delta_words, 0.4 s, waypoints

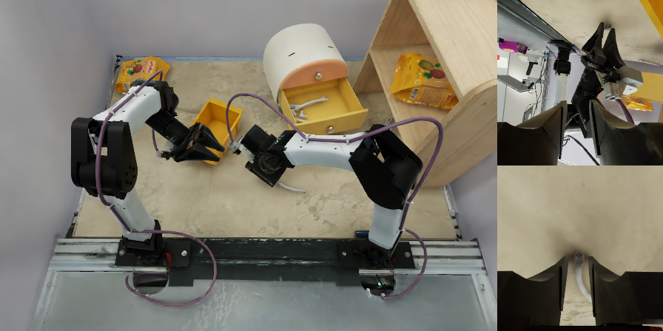R 59 860 402, -17 95 27, 58 -13 81, 28. L -96 713 402, 69 65 -32, 27 18 95, 33. Camera 879, -1 89 46, 100 1 0

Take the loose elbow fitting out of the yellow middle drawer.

R right 54 up 137 away 6 tipaway 2 ccw 8 tipleft 1 open 1 L right 0 tipaway 0
